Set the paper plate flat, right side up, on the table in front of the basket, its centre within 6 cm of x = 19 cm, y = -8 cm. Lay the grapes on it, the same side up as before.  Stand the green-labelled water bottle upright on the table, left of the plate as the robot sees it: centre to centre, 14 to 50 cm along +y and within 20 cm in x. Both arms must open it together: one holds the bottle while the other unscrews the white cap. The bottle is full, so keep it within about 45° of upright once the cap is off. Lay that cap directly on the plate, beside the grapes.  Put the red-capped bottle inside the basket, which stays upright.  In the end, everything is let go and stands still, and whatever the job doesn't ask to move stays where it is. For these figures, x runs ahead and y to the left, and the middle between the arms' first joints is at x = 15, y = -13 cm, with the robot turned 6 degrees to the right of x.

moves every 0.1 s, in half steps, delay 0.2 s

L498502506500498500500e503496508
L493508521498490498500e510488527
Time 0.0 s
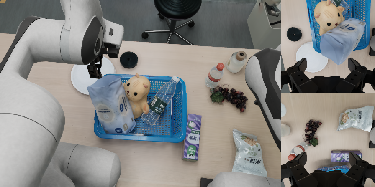C568 R594690329499600500482500402085e571606213 L469689353503600499484500401085e449605236

L487520543494478496500e520474557
L478534564492470497500e526464590
L470548580490462497500e526464616
L460560589490456495500e521472633
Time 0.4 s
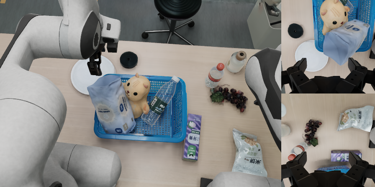C568 R594690329499600500482500402085e571606213 L467692358505600497496498400085e451602244

L448578594488450495500e514482649
L436594595486446495500e503494660
L430608589486446495500e491510661
L423618580488446495500e479526654
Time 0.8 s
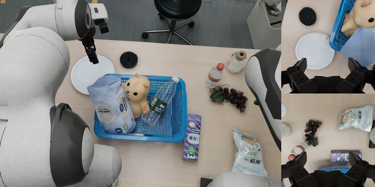C568 R594690329499600500482500402085e571606213 L457707376510599491530489405085e454598270

L420624564488448497500e468540641
L423624547488452499500e463548625
L430614535488458499500e457552605
L444598524490464499500e462550583
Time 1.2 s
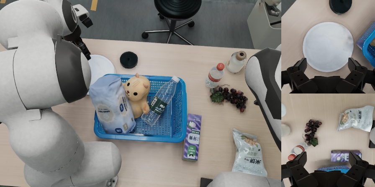C568 R594690329499600500482500402085e571606213 L440732390517598487564479426085e450603301

L459574515494474498500e470540556
L476542508498484498500e482524531
L494512504500494498500e495508508
L502498504
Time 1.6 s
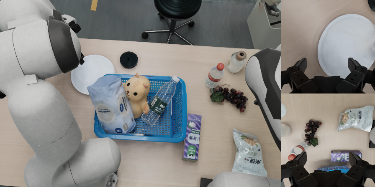C568 R594690329499600500482500402085e571606213 L429750394521597485579474444085e443612317

L502498502
hold
hold
hold
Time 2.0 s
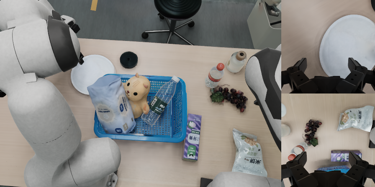C568 R594690329499600500482500402085e571606213 L428752394522597485580474446085e442613318

hold
L500502500500500500492
L500504500500500500492
L500510500500500500478
L498512502500500500483
L498514502500500500470
L498512504500500500478
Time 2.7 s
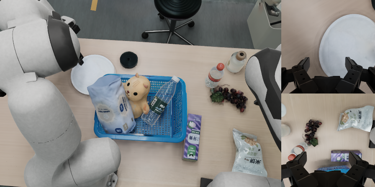C568 R594690329499600500482500402085e571606213 L428753394522596485580473446069e442613318

L498516502500500502477
L498518502500500502486
L500520502500500500494
L500514502
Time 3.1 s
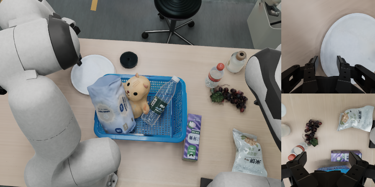C568 R594690329499600500482500402085e571606213 L428756394522596485580473446036e441615320

L500512504
L498512502
L500512502
L500512502
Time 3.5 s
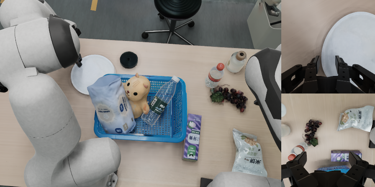C568 R594690329499600500482500402085e571606213 L428759394522596485580473446033e441616322

L500506502
hold
hold
hold
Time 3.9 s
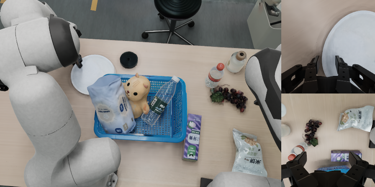C568 R594690329499600500482500402085e571606213 L428761394522596485580473446033e440617323

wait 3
L500500500500500500466
L500500500500500500466
L500500500500500500470
L500500500500500500479
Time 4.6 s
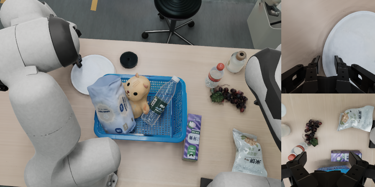C568 R594690329499600500482500402085e571606213 L428761394522596485580473446026e440617323

L500500500500500500486
L502500500500500500487
L502500500500500500487
L502498500
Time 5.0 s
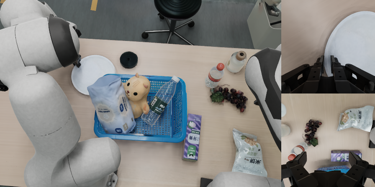C568 R594690329499600500482500402085e571606213 L428760394522596485580473446013e440617322

L502478500
L502456500
L502418498
L500398496500500502488
L500390494500500502489
L501394492498500502491
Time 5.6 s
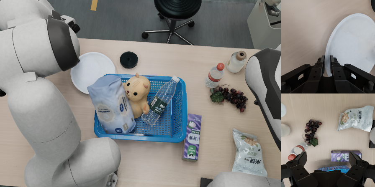C568 R594690329499600500482500402085e571606213 L429749395522596486580473446010e442612317

L502400494498500500492
L502398496498500500493
L500394496498500500494
L502394494498500502495
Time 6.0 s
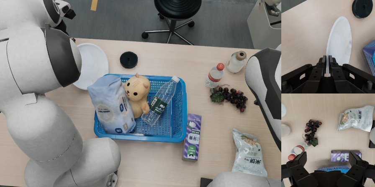C568 R594690329499600500482500402085e571606213 L429727394522596486580474446005e446605304

L504396494500500500495
L504396494500500500495
L504396494
L504394494
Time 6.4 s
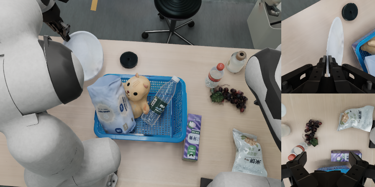C568 R594690329499600500482500402085e571606213 L430705393522597486580474446005e448601295

L504396494
L504396494
L504396496
L504394494
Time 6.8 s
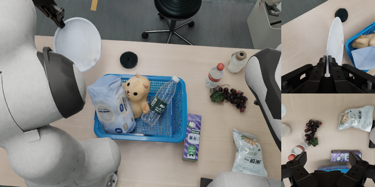C568 R594690329499600500482500402085e571606213 L431686393522597486580474446005e450599288

L504394494
L504396494
L502440496
L500482498
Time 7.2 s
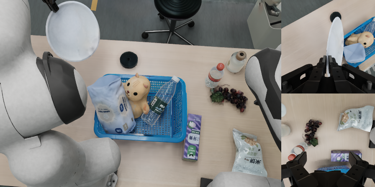C568 R594690329499600500482500402085e571606213 L432661392522597486580474446005e451598286

L498512500
L498506502
L500494500
L500496498
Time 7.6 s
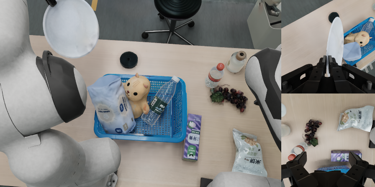C568 R594690329499600500482500402085e571606213 L432657392522596486580474446005e451598286

hold
hold
hold
hold
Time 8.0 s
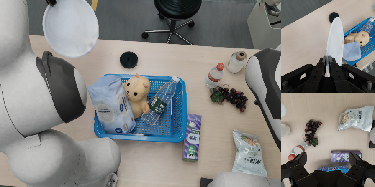C568 R594690329499600500482500402085e571606213 L432657392522597486580474446005e451598286

hold
L504500500500502500495e500500500
L520500497500508500495e504500498
L544502493500516502495e507498489
L567504485500522502495e513496481
L585506480500528502495e514496475
L596508471500534502495e512496469
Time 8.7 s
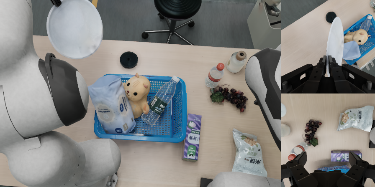C568 R594690329499600500482500402085e571606213 L438657391520597484576474440005e452598285

L608510462500542504495e509496463
L619510452502546504495e507496455
L620514440502550502495e501496452
L619518428502554502495e493498450
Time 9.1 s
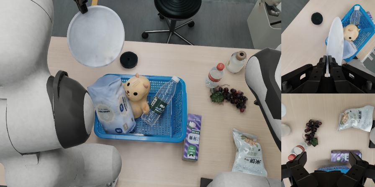C568 R594690329499600500482500402085e571606213 L460658384513597479556475421005e454597279

L618520416500558502495e485500451
L616522406500560502495e477502452
L607524394500562500495e465504452
L594528387502564500495e455506455
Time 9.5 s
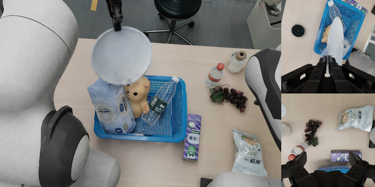C568 R594690329499600500482500402085e571606213 L486661368502597476519476405005e452597269

L584530380502566500495e443510462
L572532377502566500495e438512474
L559534376500566500495e433514487
L544536379500566500495e432516497
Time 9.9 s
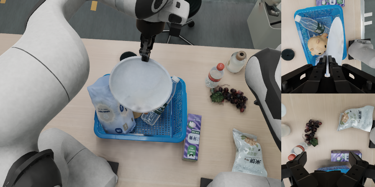C568 R594690329499600500482500402085e571606213 L507667344490597478471476407005e443598261

L532538381498566500495e430518509
L520538386498564500495e429520519
L511538393498560500495e434522529
L503538402500558498495e436522535
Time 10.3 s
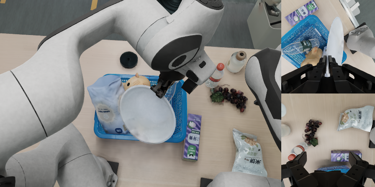C568 R594690329499600500482500402085e571606213 L516674318480597485430475433005e430602261

L496536410498556498495e443524538
L490536420498550500495e451522544
L487532431498544500495e461520545
L488528443500540500495e467518542
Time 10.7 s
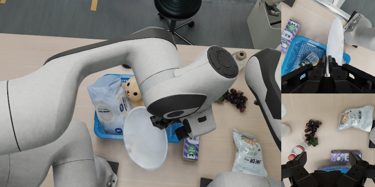C568 R594690329499600500482500402085e571606213 L516682297475597493408474469005e418606268

L487524453500534498495e472518536
L488520465498526500495e480514531
L490514475498518500495e488510523
L495508488500510500495e493506513
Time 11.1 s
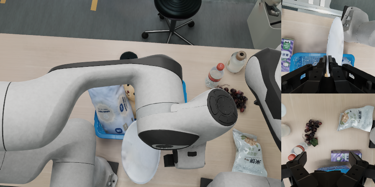C568 R594690329499600500482500402085e571606213 L514687285474597500404474496005e412609276

Le496504504
hold
hold
hold
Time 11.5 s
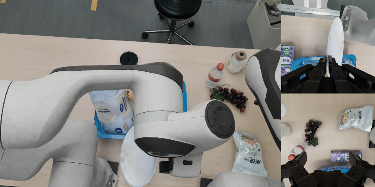C568 R594690329499600500482500402085e571606213 L513689282474596501404474503005e411610279

hold
L499512492
L499526486
L498546470
L499556462
L499562460
L501562464
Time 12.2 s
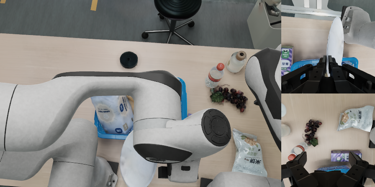C568 R594690329499600500482500402085e571606213 L512695279474597501403474503005e411610279

L500564472
L500566478
L501570488
L502570494
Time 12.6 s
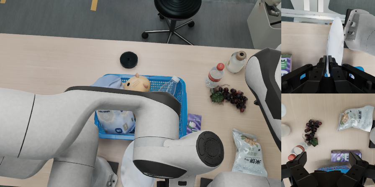C568 R594690329499600500482500402085e571606213 L512707273474597501404474503005e414608280

L508570499500500498495
L514568503500500496496
L532560506499496488496
L547554507499494482495
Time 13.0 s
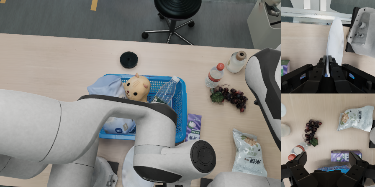C568 R594690329499600500482500402085e571606213 L512721271474597501403474503005e422604279

L545556511501492482495
L543560513501492484494
L537562515501490488493
L535564518501490490493
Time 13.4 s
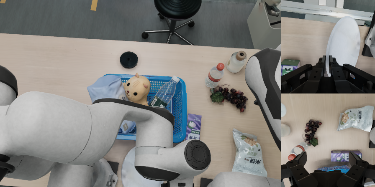C568 R594690329499600500482500402085e571606213 L522734273486599500401486498007e436600277

L527562516501492492492
L521556515500494494491
L515542511500494496491
L511534507
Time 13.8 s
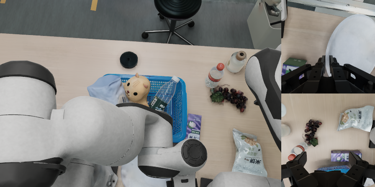C568 R594690329499600500482500402085e571606213 L528746276494600500401494492009e455597275

L508528503500498498491
L506528504
L504518504
L504514502
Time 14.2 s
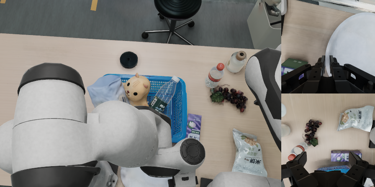C568 R594690329499600500482500402085e571606213 L530753277495600500401495489009e466598274

L504514502500498500491
L504518504
L504518502
L504516502
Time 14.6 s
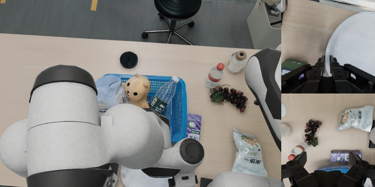C568 R594690329499600500482500402085e571606213 L531755278496600499401496488010e471599274

L504512502
L502506502
hold
hold
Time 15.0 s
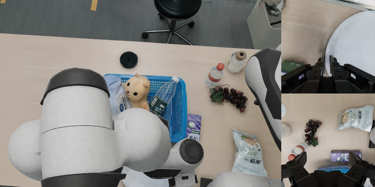C568 R594690329499600500482500402085e571606213 L531758278496600499401496488010e476599273

hold
L502500500500500498524
L502500500500500498524
L500500500500500500523
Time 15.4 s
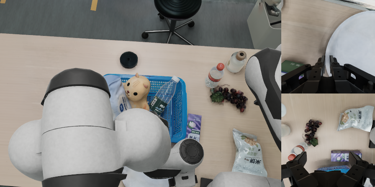C568 R594690329499600500482500402085e571606213 L531758278496600500401496488010e476600273

L498500500500500500515
L500480500500500500507
L500462500
L496430502500492500505
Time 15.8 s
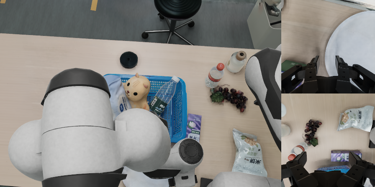C568 R594690329499600500482500402085e571606213 L531758278496600500401496488034e474599273

L494412506500486500505
L493406509500480502515
L491408511500474502512
L491412511502472502521
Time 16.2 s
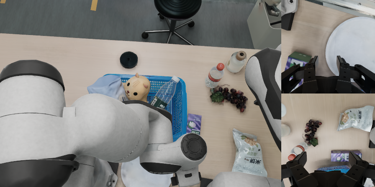C568 R594690329499600500482500402085e571606213 L531743279497600499402497481041e454597276

L491410511502470500512
L491408511502470500523
L493410511500470502515
L494448506500484502512
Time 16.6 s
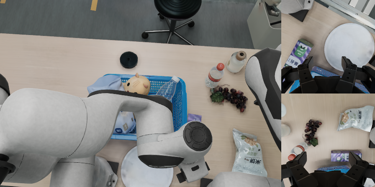C568 R594690329499600500482500402085e571606213 L530727281497600499407497463059e432600276

L498486500500496502506
L498512498
L502506498
L504498500
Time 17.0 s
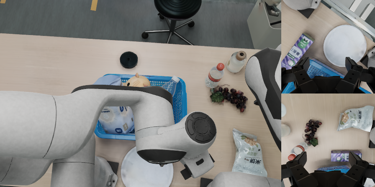C568 R594690329499600500482500402085e571606213 L529715282496600498413496451074e422604274

hold
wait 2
L500500502502498500500e498500496
L503498510504490498500e499500488
L505494520506480498500e500500478
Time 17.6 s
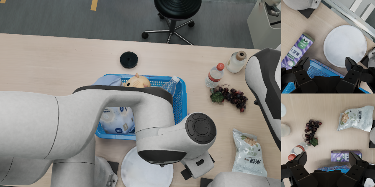C568 R594690329499600500482500402085e571606213 L529716282496600498413496451074e422604274

L508492530508470495500e504498466
L510490535510462495500e507498455
L513490541514454495500e514498447
L511490547516448495500e520496442
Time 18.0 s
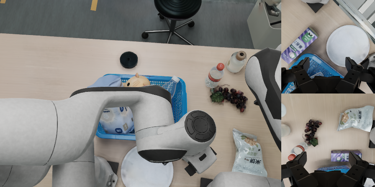C568 R594690329499600500482500402085e571606213 L530714287499600502423500436074e423604269

L512490551516444493500e526498438
L510492555515440491500e532500436
L506496560515436491500e540500435
L504498558517434491500e548500439
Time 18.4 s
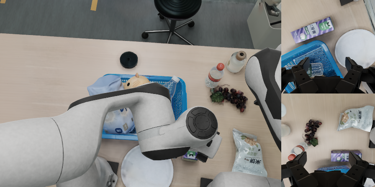C568 R594690329499600500482500402085e571606213 L532712295500599511450509414074e426603259

L502500558517432491500e554502442
L500504558517432491500e560502446
L498510558515434491500e567502453
L496514554515438491500e569504461
